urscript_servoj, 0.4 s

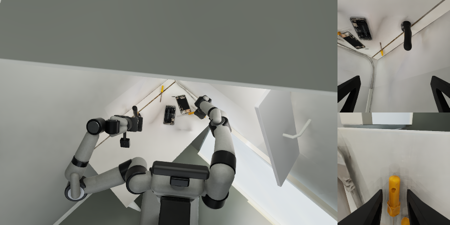R joints -67 2 -101 -36 -117 -45 17, 518 -151 19, 17 -16 -97, -77 59 -23, 30. L joints 48 78 110 -140 23 -67 -91, 274 247 319, 54 -4 -84, 1 100 -4, 89. Camera -149 34 1245, 47 3 -88, 10 -99 2
servoj([-1.1776, 0.0357, -1.7638, -0.6338, -2.0396, -0.7870, 0.3005]) # right
rq_move(170) # right
servoj([0.8439, 1.3667, 1.9137, -2.4395, 0.4083, -1.1771, -1.5853]) # left
rq_move(3) # left

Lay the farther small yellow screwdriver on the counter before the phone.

servoj([-1.1706, 0.0313, -1.7604, -0.6244, -2.0450, -0.7851, 0.3012]) # right
rq_move(207) # right
